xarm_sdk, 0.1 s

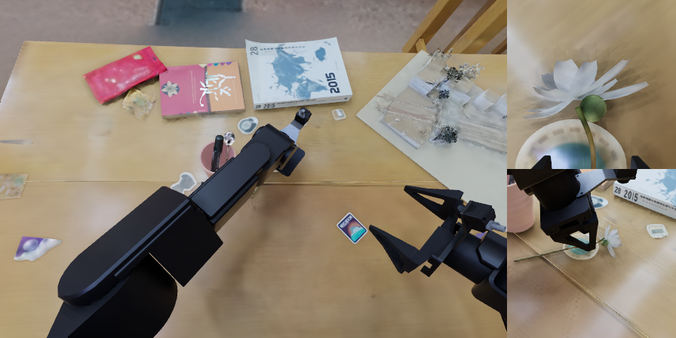R 378 -150 198, 69 59 -42, 65 -76 -1, 98. L 552 6 36, 28 -24 -93, -65 -76 0, 37. Camera 303 104 617, 35 -4 -94, -4 -100 3
right.set_servo_cartesian([378.5, -150.1, 198.0, -178.7, -65.0, 39.2])
right.set_gripper_position(834)
left.set_servo_cartesian([552.1, 6.2, 35.7, 179.8, -21.3, -40.2])
left.set_gripper_position(312)

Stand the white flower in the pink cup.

right.set_servo_cartesian([378.4, -149.8, 197.8, -178.8, -65.0, 39.4])
right.set_gripper_position(850)
left.set_servo_cartesian([550.1, 5.2, 19.3, 180.0, -19.8, -40.7])
left.set_gripper_position(254)
